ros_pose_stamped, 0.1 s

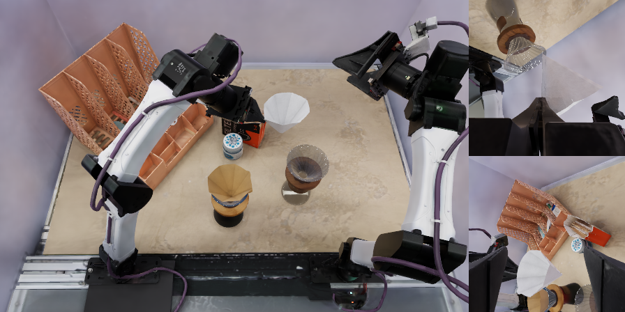R 358 -251 416, 80 56 -21, 20 -59 -79, 90. L 281 -52 337, 20 -51 -84, 83 -37 42, 0. Camera -165 6 966, 48 0 -88, 0 -100 0
right_pose: {position: {x: 0.3577, y: -0.2506, z: 0.4163}, orientation: {x: -0.769, y: 0.127, z: -0.449, w: 0.437}}
right_gripper: {position: 0.0899}
left_pose: {position: {x: 0.2813, y: -0.0523, z: 0.3374}, orientation: {x: 0.828, y: 0.484, z: -0.045, w: 0.281}}
left_gripper: {position: 0.0000}

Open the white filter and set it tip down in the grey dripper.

right_pose: {position: {x: 0.4031, y: -0.3149, z: 0.4045}, orientation: {x: -0.786, y: 0.146, z: -0.538, w: 0.267}}
right_gripper: {position: 0.0906}
left_pose: {position: {x: 0.2567, y: -0.0884, z: 0.3286}, orientation: {x: 0.853, y: 0.431, z: -0.051, w: 0.289}}
